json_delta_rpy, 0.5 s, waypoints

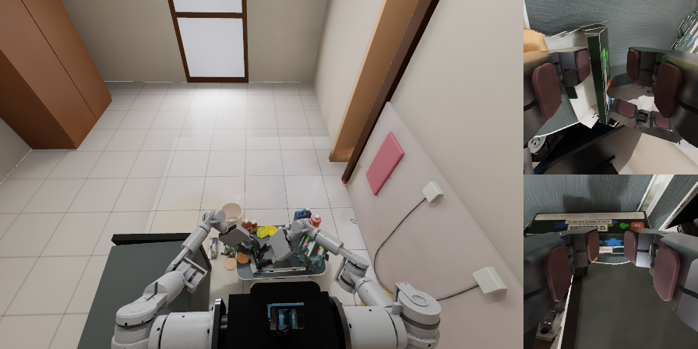R 456 32 53, -16 58 -80, -97 -24 2, 43. L 528 62 59, -11 -59 -80, 13 -80 58, 57. Camera -86 66 1549, 65 -3 -76, -3 -100 2

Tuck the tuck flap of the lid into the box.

{"right": {"position": {"x": -0.1, "y": 0.1, "z": 0.1}, "rotation": {"roll": 0.0, "pitch": -0.1, "yaw": 0.2}}, "left": {"position": {"x": -9.8, "y": 23.9, "z": 19.1}, "rotation": {"roll": 1.9, "pitch": -1.6, "yaw": -2.6}}}
